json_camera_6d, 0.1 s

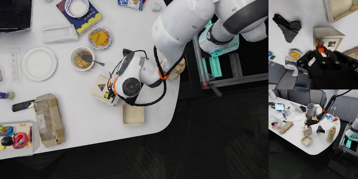R -111 -27 965, -29 -5 95, -45 89 -9, 29. Camera 1135, 0 -9 -100
{"arm": {"position": [-0.111, -0.027, 0.965], "rotation": [0.841, 0.460, 0.284, -0.454, 0.886, -0.092], "gripper": 0.029}}

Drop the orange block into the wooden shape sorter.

{"arm": {"position": [-0.118, -0.026, 0.966], "rotation": [0.854, 0.438, 0.280, -0.432, 0.898, -0.089], "gripper": 0.000}}
